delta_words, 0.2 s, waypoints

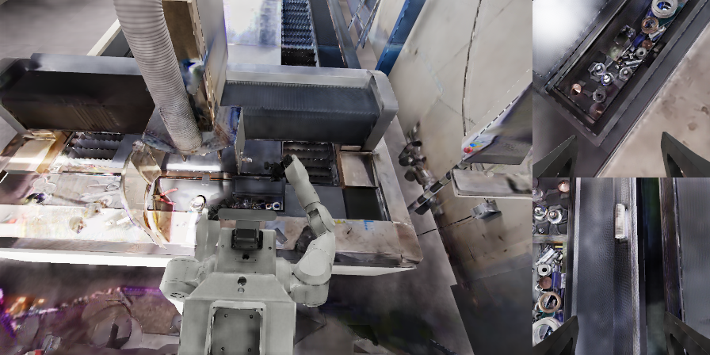R 67 1289 880, -52 85 3, 4 -1 100, 66. L -163 1284 640, 45 75 48, 58 17 -80, 64. Camera 1492, 2 83 56, 100 -3 0

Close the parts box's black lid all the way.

R down 34 near 3 tipnear 1 open 1 L right 0 open 1
